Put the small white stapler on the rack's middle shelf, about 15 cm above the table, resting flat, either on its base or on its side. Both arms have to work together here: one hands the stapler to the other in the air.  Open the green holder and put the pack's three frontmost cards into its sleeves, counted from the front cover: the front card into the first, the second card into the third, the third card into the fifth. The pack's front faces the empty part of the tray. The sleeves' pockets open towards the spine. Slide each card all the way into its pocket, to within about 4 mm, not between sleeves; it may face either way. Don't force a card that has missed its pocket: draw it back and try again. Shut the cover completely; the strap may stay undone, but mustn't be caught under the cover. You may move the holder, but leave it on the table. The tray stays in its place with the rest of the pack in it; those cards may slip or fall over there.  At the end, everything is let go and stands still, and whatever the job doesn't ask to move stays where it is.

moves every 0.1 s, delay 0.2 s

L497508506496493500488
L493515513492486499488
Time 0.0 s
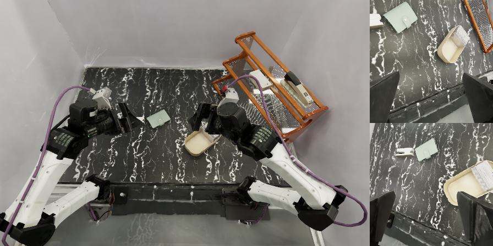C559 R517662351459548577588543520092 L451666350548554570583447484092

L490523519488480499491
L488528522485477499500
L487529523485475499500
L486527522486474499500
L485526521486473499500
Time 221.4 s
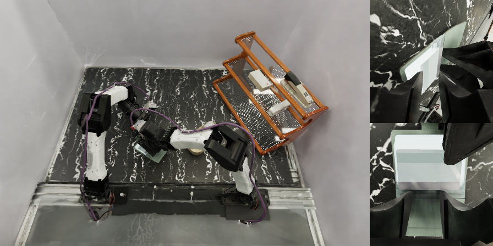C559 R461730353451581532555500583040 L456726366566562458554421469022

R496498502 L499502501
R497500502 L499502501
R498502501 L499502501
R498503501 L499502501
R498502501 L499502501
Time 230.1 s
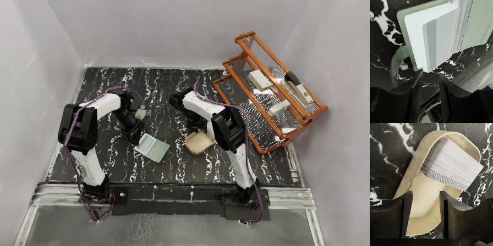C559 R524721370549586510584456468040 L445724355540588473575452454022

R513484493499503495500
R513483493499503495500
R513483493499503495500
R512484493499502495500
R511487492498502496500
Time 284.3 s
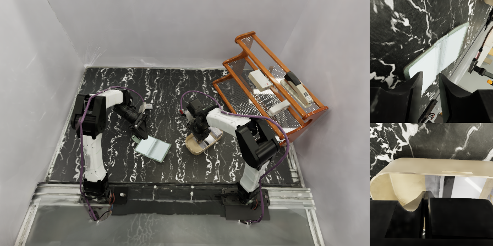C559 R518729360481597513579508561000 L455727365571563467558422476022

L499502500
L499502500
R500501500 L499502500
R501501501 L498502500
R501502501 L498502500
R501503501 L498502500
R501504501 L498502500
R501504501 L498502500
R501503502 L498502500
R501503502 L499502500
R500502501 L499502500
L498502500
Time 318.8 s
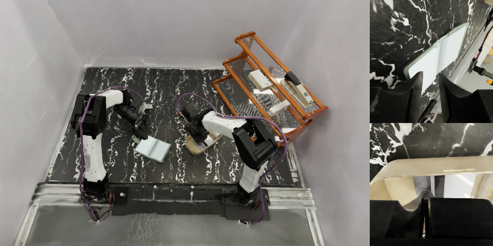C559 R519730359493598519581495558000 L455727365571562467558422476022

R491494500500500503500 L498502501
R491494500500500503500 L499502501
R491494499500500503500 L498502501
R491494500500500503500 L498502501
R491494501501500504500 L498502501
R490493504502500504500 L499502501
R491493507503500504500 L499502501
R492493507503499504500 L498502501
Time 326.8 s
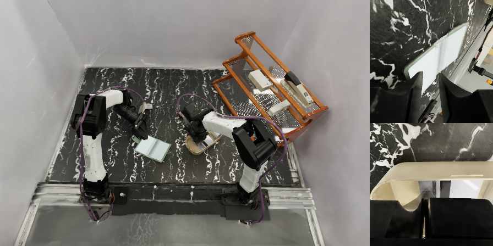C559 R517731359488598518581499559000 L455727365571562467558422476022

R507501505503502495500 L498502501
R507501505503502495500 L498502501
R507501504503502495500 L498502501
R507501504503502495500 L498502501
R507501504503502495500 L498502501
R507501504503502495500 L498502501
R507501504503502495500 L498502501
R507501504503502495500 L498502501
R509501506503502495522 L498502501
R511501508503502496522 L499502501
R513501509503501496519 L499502501
R512501508503501496500 L498502501
R512501507502501496500 L498502501
R510501506502501496500 L498502501
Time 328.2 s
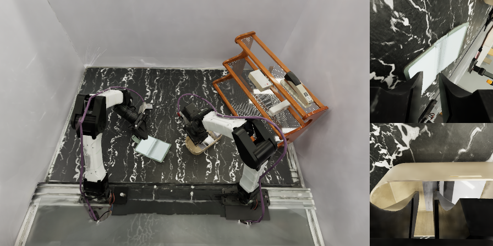C559 R517731360488598519581499559021 L455727365571562467558422476022

R510501505502501496500 L498502501
R510500505502501496500 L498502501
R510501505502501496500 L498502501
R509501505502501496500 L498502501
R509501505502501496500 L499502501
R510501505502501496500 L498502501
R510501505502501496500 L498502501
R509501505502501496500 L498502501
R509500505502501496500 L498502501
R509500505502501496500 L499502501
R506501502501501498500 L498502501
R502501499499500500500 L498502501
R500501497 L498502501
R497501495498500501500 L498502501
R495501493 L498502501
R493501492 L498502501
R492501491 L499502501
R490501489498500501500 L499502501
R488501487 L498502501
R487501486497500502500 L498502501
R488501487497501503500 L498502501
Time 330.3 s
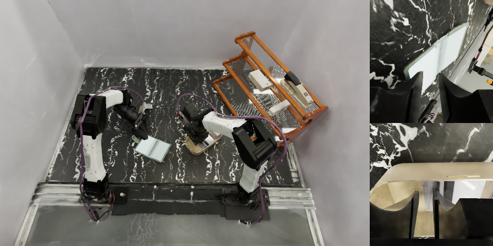C559 R517731359489598519580497560021 L455727365571562467558422476022

R487501486497501503500 L498502501
R486501485497501503500 L498502501
R487501485497501503500 L498502501
R488501486496501503500 L498502501
R490501488496501504500 L498502501
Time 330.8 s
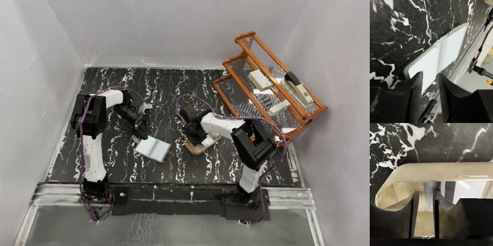C559 R515731358490597520580496560021 L455727365571562467558422476022

R491501488496501503500 L498502501
R491500488496501503500 L499502501
R491500488496501503500 L499502501
R491501489496501503500 L498502501
R491501489496500503500 L498502501
R491501489496500503500 L498502501
R491501488496500503500 L498502501
R491501489496500503500 L498502501
R491501489496500503500 L498502501
R491501489496500503500 L498502501
R491501488496500503500 L498502501
R493500491496500503500 L498502501
R495499494496500503500 L499502501
R496499495496500503500 L498502501
R497497496496500503500 L498502501
R497496497496500503500 L498502501
R497493496496500503500 L498502501
R496491496497500503500 L498502501
R496491496497500502500 L498502501
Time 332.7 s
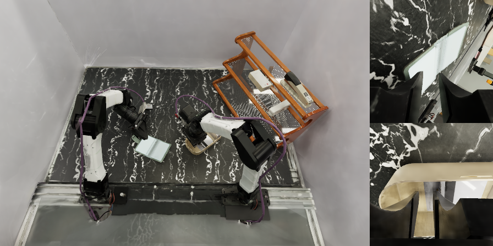C559 R515731358488598519580498559021 L455727365571562467558422476022

R496491496498499502500 L499502501
R496491496498499502500 L498502501
R497491496 L498502501
R497491496 L498502501
R496491496 L498502501
R497491497 L498502501
R497492499 L498502501
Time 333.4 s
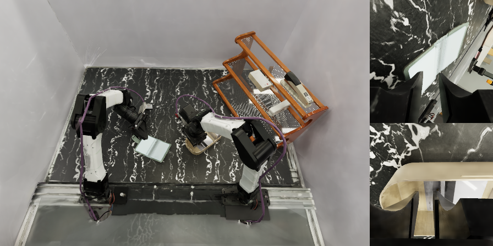C559 R515731357488598517580500560021 L455727365571562467558422476022

R497492503 L499502501
R496492506503501501500 L499502501
R497493507503501501500 L498502501
R498495506503501501500 L498502501
R500497503 L498502501
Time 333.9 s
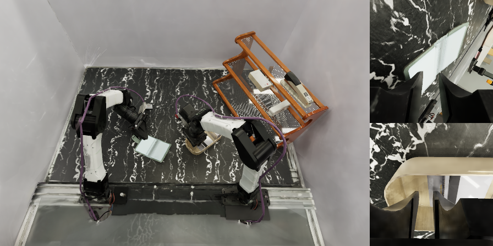C559 R514730356487598514580502560021 L455727365571562467558422476022

R500498501 L498502501
R500498501 L498502501
L498502501
L498502501
L498502501
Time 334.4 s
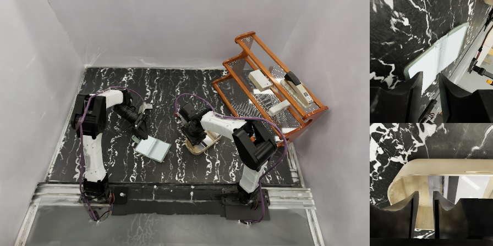C559 R514729357486598516580502560021 L455727365571562467558422476022

R501502500 L498502501
R501502500 L499502501
R501502501 L498502501
R501502500 L498502501
R501502500 L498502501
R501502499 L498502501
L498502501
L498502501
R500502500 L498502501
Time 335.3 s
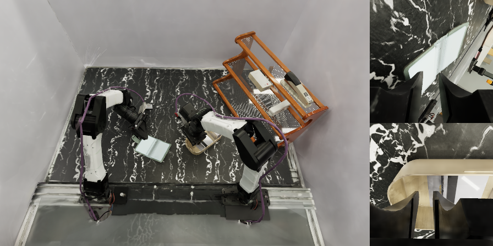C559 R514729357486598516580502560021 L455727365571562467558422476022

R500504500 L499502501
R500505500 L498502501
R500505500 L498502501
R500505500 L498502501
R500505500 L498502501
R500506500 L499502501
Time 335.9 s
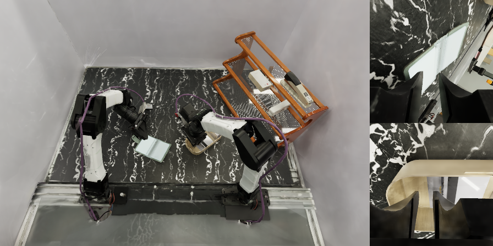C559 R514729357486598517580502560021 L455727365571562467558422476022

R500506499 L498502501
R500505499 L498502501
R501505499 L498502501
R501504499 L498502501
R501504499 L498502501
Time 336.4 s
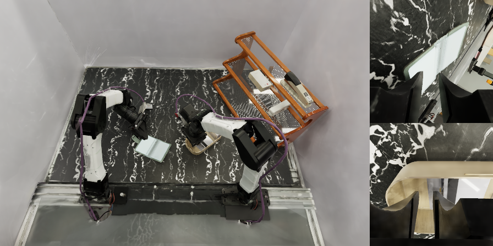C559 R514730357485597517580502560021 L455727365571562467558422476022

R501504499 L498502501
R501504499 L498502501
R501504499 L498502501
R501504499 L498502501
R501504499 L499502501
R501503499 L499502501
L498502501
L498502501
L498502501
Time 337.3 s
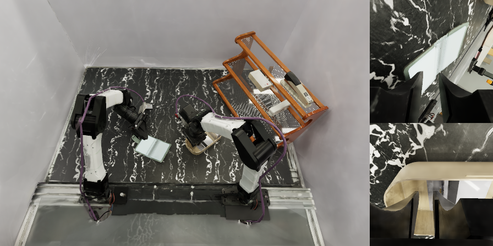C559 R514731357486598516580502559021 L455727365571562467558422476022

R501500501 L498502501
R503500502500501500500 L498502501
R504500503 L498502501
R505500505500502500500 L498502501
R506500506500503500500 L498502501
R507500506500503500500 L498502501
R507500506500503500500 L499502501
R507500505500503500500 L498502501
R505500504 L498502501
R504500503 L498502501
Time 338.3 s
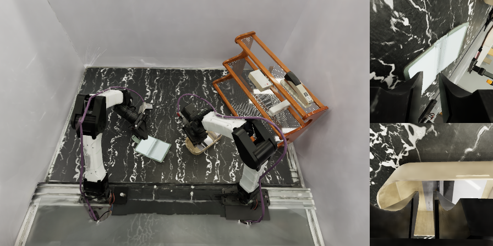C559 R516731358486598517582502557021 L455727365571562467558422476022

R503500502 L498502501
R503500502 L498502501
R503500501 L498502501
R502500501 L498502501
R502500501 L498502501
L499502501
L499502501
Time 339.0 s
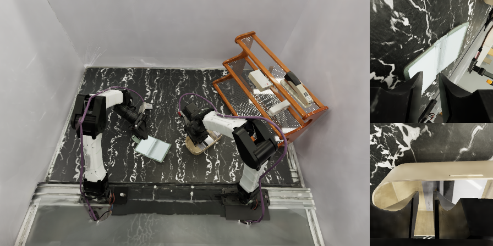C559 R516731359486598517583502556021 L455727365571562467558422476022

L498502501
L498502501
L498502501
L498502501
R501500500500499499478 L498502501
R502500501501498498478 L498502501
R502499500501497498487 L498502501
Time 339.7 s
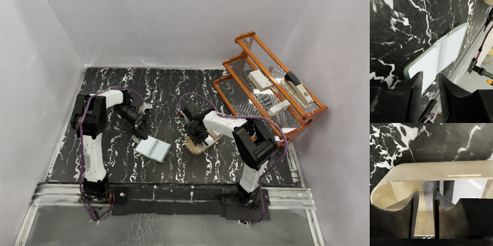C559 R517731360487598518583500556006 L455727365571562467558422476022

R501499499501496498500 L498502501
R501499500501496497500 L498502501
R502499500502496496500 L499502501
R502499500502497496500 L499502501
R503499501502498495500 L498502501
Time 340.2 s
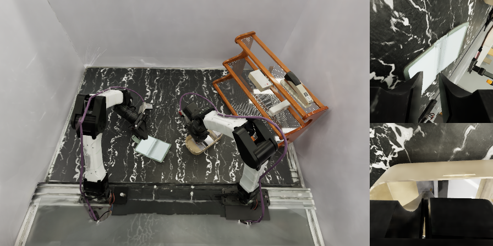C559 R518731360488598519583499556000 L455727365571562467558422476022

R502500500502497496500 L498502501
R501501499501497497500 L498502501
R500501499501497497500 L498502501
R500502499501497497500 L498502501
R500502499501497497500 L498502501
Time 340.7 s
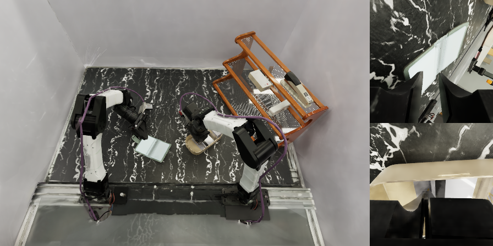C559 R519731361490597520583497556000 L455727365571562467558422476022

R500502499501497498500 L498502501
R500502499501497498500 L498502501
R500502499501497498500 L498502501
R500502499501498498500 L498502501
L498502501
L498502501
L499502501
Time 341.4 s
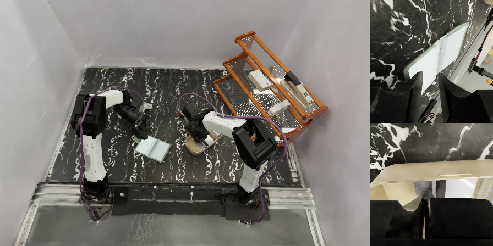C559 R519731361492597521582494557000 L455727365571562467558422476022

L499502501
L498502501
L498502501
L498502501
L498502501
R502501501499500500517 L498502501
R505501503499500501517 L498502501
R505501503498500501515 L498502501
R502501501497500502500 L498502501
R501501499497500502500 L498502501
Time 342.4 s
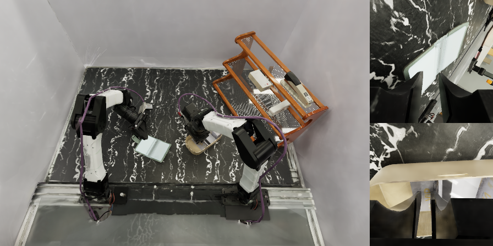C559 R519731361493597522581493558016 L455727365571562467558422476022

L498502501
L498502501
L499502501
L498502501
L498502501
L498502501
L498502501
L499502501
L498502501
L498502501
L498502501
R499501497498501502522 L498502501
R496501496498501502522 L498502501
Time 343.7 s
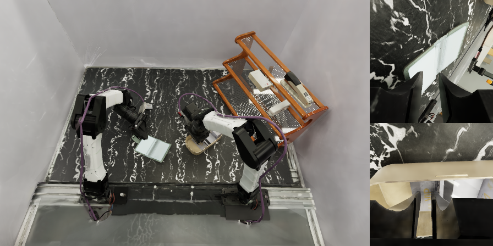C559 R520731362492597522580493559018 L455727365571562467558422476022

R494501493497501502516 L498502501
R496501494 L498502501
R498501496 L498502501
R498501496 L498502501
R498501496 L498502501
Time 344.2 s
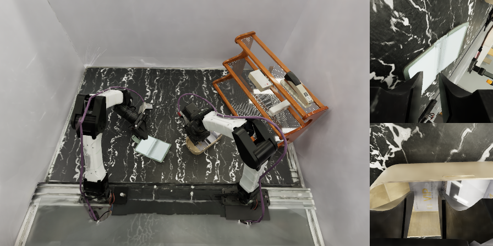C559 R518731361491597521580495559036 L455727365571562467558422476022

R498501497 L498502501
R498501496 L498502501
R498501497 L499502501
R498501497 L499502501
R498501497 L498502501
R498501497 L498502501
R498501497 L498502501
R498501497 L498502501
R498501497 L498502501
R498501497 L498502501
R499501497497501502500 L498502501
R499501497497501503500 L498502501
R499501497496500504500 L498502501
R499501497495500504500 L498502501
R499500497495500505500 L498502501
R499500497494499506500 L498502501
R499500497495499505500 L498502501
R499500497496499504500 L499502501
R499500498497499503500 L499502501
R499500498497499502500 L498502501
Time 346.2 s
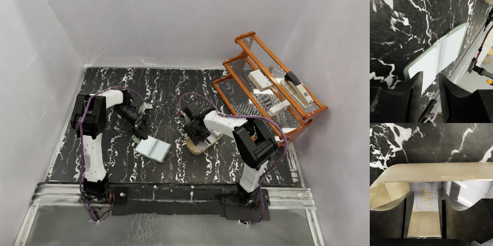C559 R518731361488597519581499559036 L455727365571562467558422476022

R499500498497499502500 L498502501
R499500498497499502500 L498502501
R499500498497499502500 L498502501
R499500498497499502500 L498502501
R499500498497499502500 L498502501
R499500498497499502500 L498502501
R499500498497499502500 L498502501
R499500498497499502500 L498502501
R499500498497500502500 L498502501
R497500496497500502500 L498502501
R495500495497499503500 L498502501
R494500493497499503500 L498502501
R493500492496499503500 L498502501
R491500491496500503500 L498502501
R489500490496500503500 L498502501
R488500488496500504500 L498502501
R486500487496500504500 L499502501
R487500487495500504500 L499502501
R488500488495500504500 L498502501
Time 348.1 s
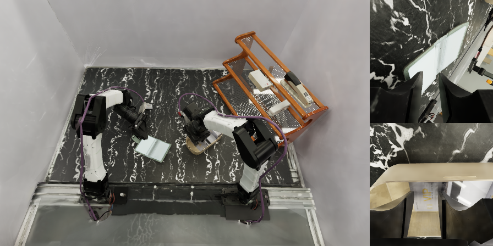C559 R518731360488597519580498560036 L455727365571562467558422476022

R489500489495500505500 L498502501
R490500490495500505500 L498502501
R490500490495500505500 L498502501
R490500490495500504500 L498502501
R490500490495500504500 L498502501
R490500490495500505500 L498502501
R490500490495500505500 L498502501
R490500490495500504500 L498502501
R490500490495500505500 L498502501
R490500490495500505500 L498502501
R490500490495500505500 L498502501
R493499492496501504500 L498502501
R495499494496501503500 L499502501
R496499495497501502500 L498502501
R497497496497501502500 L498502501
R498496497498501501500 L498502501
R498493497 L498502501
R498491496 L498502501
R498491496 L498502501
R497491496 L498502501
R497491496498501501500 L498502501
R497491496498501501500 L498502501
R497491496497501501500 L498502501
R497491496497501501500 L498502501
R497491497 L498502501
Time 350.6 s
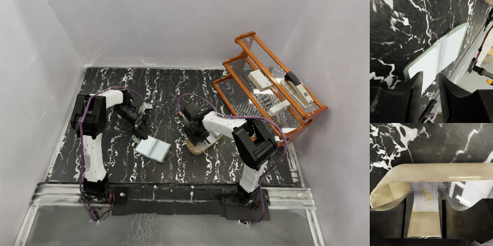C559 R517731360489598519580498560036 L455727365571562467558422476022

R496492501 L498502501
R494492503502501503500 L499502501
R495494504502500503500 L498502501
R496495504502500502500 L498502501
R497495504502500502500 L498502501
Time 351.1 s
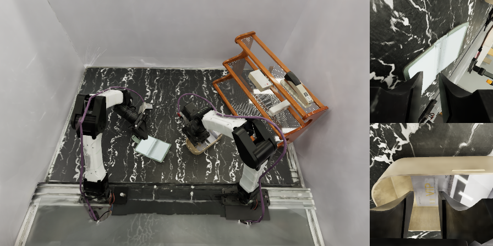C559 R517730358490598515581499559036 L455727365571562467558422476022

R498496504502500502500 L498502501
R499497503 L498502501
R499497502 L498502501
R500498502 L498502501
R500498502 L498502501
R500498502 L498502501
L498502501
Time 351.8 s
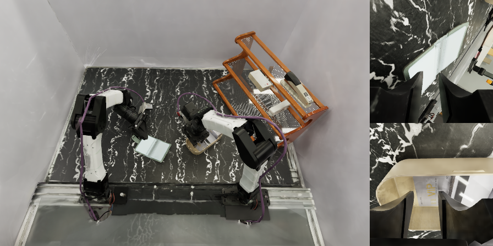C559 R517729358488598516581500559036 L455727365571562467558422476022

L498502501
R500502500 L498502501
R501502500 L498502501
R501502499 L498502501
R501502499 L499502501
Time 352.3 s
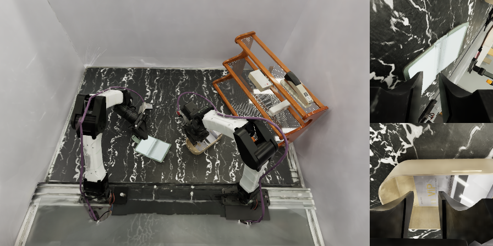C559 R516728359487598518581500559036 L455727365571562467558422476022

R501502498 L499502501
R504502500500500499463 L498502501
R507502502500500499463 L498502501
R509503504500500499476 L498502501
R511503506 L498502501
R511502506 L498502501
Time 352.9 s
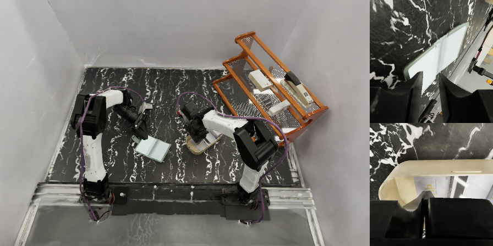C559 R517729359487598518581500559000 L455727365571562467558422476022

R511502506 L498502501
R508502503 L498502501
R506503502 L498502501
R505504501 L498502501
R505505501 L498502501
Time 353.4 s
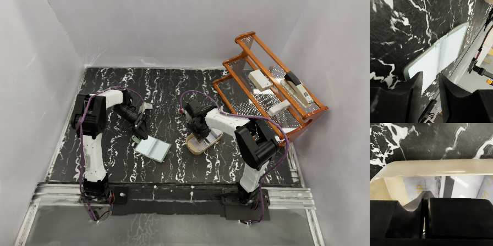C559 R519729362488598518581499558000 L455727365571562467558422476022

R505507500 L498502501
R504507500 L498502501
R503508499 L498502501
R503507500 L498502501
R503508499 L499502501
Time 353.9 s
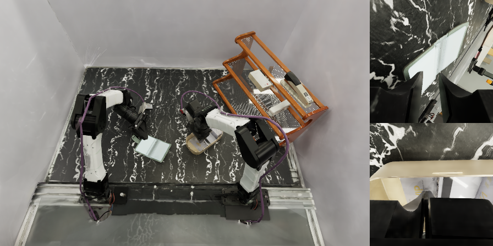C559 R520729362487597519581499559000 L455727365571562467558422476022

R503508499 L499502501
R504507499 L498502501
R504507499 L498502501
R504507498 L498502501
R504507498 L498502501
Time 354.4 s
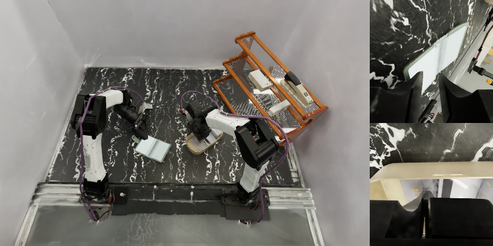C559 R520730362487597519581499559000 L455727365571562467558422476022

R503506498 L498502501
R502505499 L498502501
R502504499 L498502501
R501504499 L498502501
L498502501
L498502501
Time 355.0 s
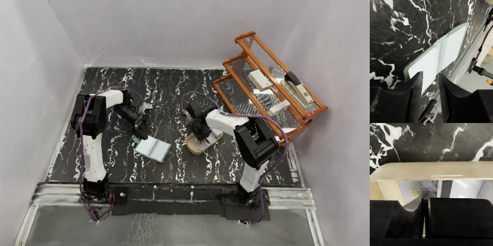C559 R520731362487598518581499559000 L455727365571562467558422476022

L498502501
L498502501
L498502501
R499501498 L498502501
R497501497 L498502501
R496501496 L498502501
R494501494 L499502501
R493501494 L498502501
R492501492500500499500 L498502501
R492501493 L498502501
R493501494 L498502501
R494501494 L498502501
R495501495 L498502501
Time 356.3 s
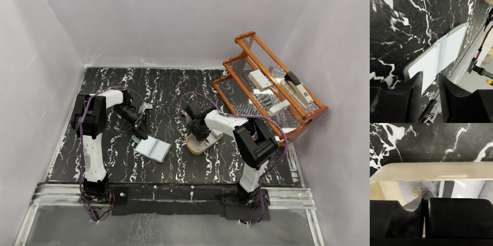C559 R520731361489598519580498560000 L455727365571562467558422476022

R495501495 L498502501
R495501495 L498502501
R496501496 L498502501
R497501496 L498502501
R498501497 L499502501
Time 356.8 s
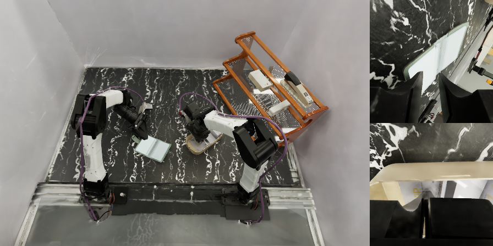C559 R519731361489598519581497559000 L455727365571562467558422476022

R498501497 L498502501
R498501498 L498502501
R499501498 L498502501
R499501498 L498502501
R499501498 L498502501
R499501498 L498502501
R499501498 L498502501
R499501498 L498502501
R499501498 L498502501
L498502501
L498502501
R498501497 L498502501
R497501496 L498502501
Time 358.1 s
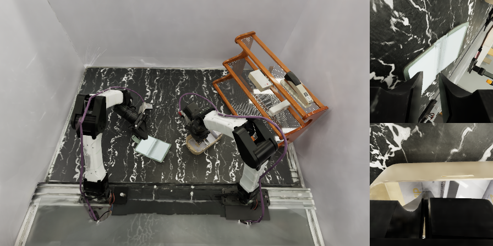C559 R518731361489598519581498559000 L455727365571562467558422476022

R496501496 L498502501
R496501496 L498502501
R498501497 L498502501
R500501498 L498502501
L498502501
L498502501
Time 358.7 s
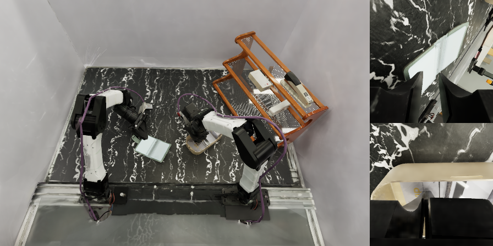C559 R517731359488598518580499559000 L455727365571562467558422476022

R502498500 L499502501
R502496500 L498502501
R501492500 L498502501
R501489500 L498502501
R501489500 L498502501
R502489501 L498502501
R503489504 L498502501
R503489505503501498500 L498502501
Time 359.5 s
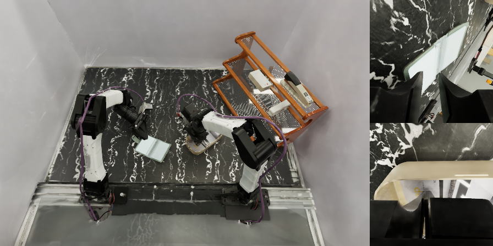C559 R516731358488598516581500559000 L455727365571562467558422476022

R503489506503501498500 L498502501
R503489506503501498500 L498502501
R502490507504501499500 L498502501
R501491508504501500500 L498502501
R501493507504500500500 L498502501
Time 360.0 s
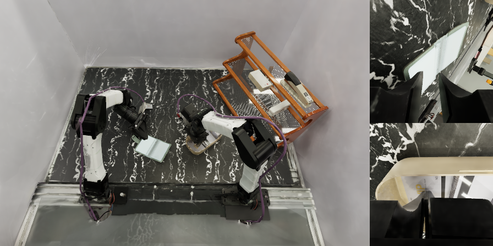C559 R517730357489598515581500559000 L455727365571562467558422476022

R501493506503500500500 L499502501
R500494505503500500500 L498502501
R500495504 L498502501
R500496502 L498502501
R500497502 L498502501
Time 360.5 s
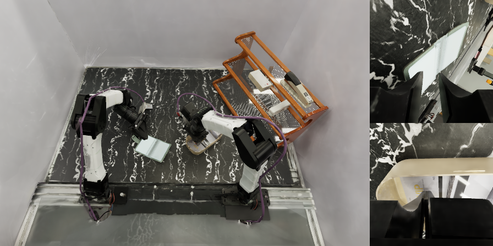C559 R517729359490598517581498559000 L455727365571562467558422476022

R500498501 L498502501
L498502501
L498502501
L498502501
L498502501
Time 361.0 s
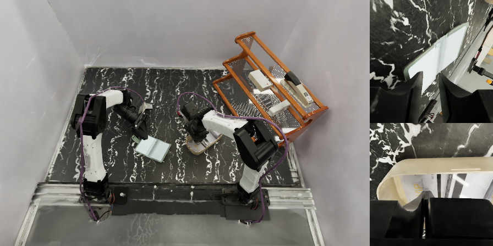C559 R517728359489598518581498559000 L455727365571562467558422476022

R498500500500500500540 L498502501
R497500500500500500540 L498502501
R495500500501500499540 L498502501
R494500500501500499522 L498502501
R493501500501500499519 L499502501
R493502499501501498510 L498502501
R495503499 L498502501
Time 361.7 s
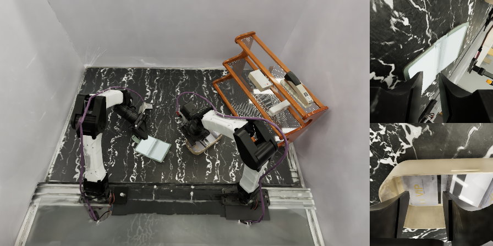C559 R515728359489597520580497560059 L455727365571562467558422476022

R496504499 L498502501
R498505498 L498502501
R499506498498502499500 L498502501
R499506498 L498502501
R499506498 L498502501
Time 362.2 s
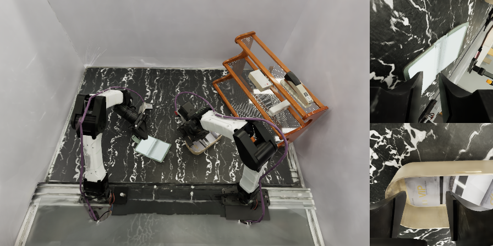C559 R515727360490597521580495559059 L455727365571562467558422476022

R499506498 L498502501
R499505498 L498502501
R500505497 L498502501
R500502498 L498502501
L498502501
